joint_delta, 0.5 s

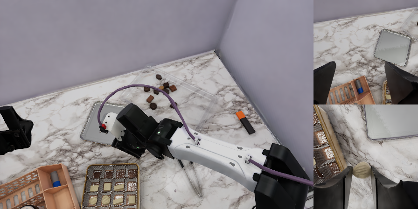R joints 37 111 85 -26 -8 -15, 379 -3 112, 40 49 -77, 80 -60 4, 30. L joints -6 84 88 -29 5 2, 434 252 336, 89 -18 -42, -19 -98 1, 87. Camera 122 -9 765, 50 -18 -85, -33 -94 0

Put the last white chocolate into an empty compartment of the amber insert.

R575444459464466453487
